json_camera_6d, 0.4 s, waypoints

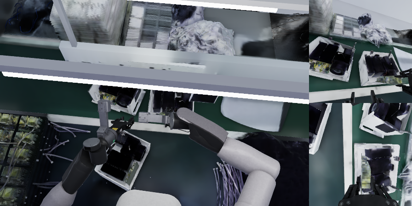R 53 62 1189, -15 -1 99, 10 -100 0, 25. L -123 71 1143, 35 -38 86, 93 6 -35, 40. Camera 1291, 2 -44 -90
{"right": {"position": [0.053, 0.062, 1.189], "rotation": [-0.984, -0.095, -0.149, 0.096, -0.995, 0.000], "gripper": 0.025}, "left": {"position": [-0.123, 0.071, 1.143], "rotation": [-0.085, -0.925, -0.370, 0.935, 0.055, -0.351], "gripper": 0.040}}

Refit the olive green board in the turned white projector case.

{"right": {"position": [0.056, 0.066, 1.176], "rotation": [-0.950, -0.066, -0.304, 0.138, -0.965, -0.223], "gripper": 0.000}, "left": {"position": [-0.100, 0.068, 1.130], "rotation": [-0.198, -0.926, -0.320, 0.886, -0.030, -0.462], "gripper": 0.041}}
